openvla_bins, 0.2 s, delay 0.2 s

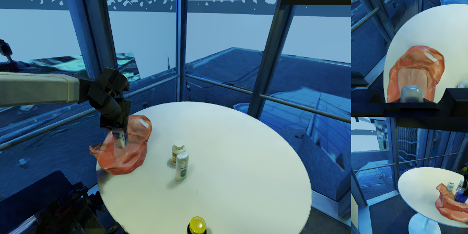R -209 50 639, -1 29 96, 100 5 -1, 38. Camera 553, 4 -84 -54

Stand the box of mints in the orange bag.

127 138 133 127 128 129 0
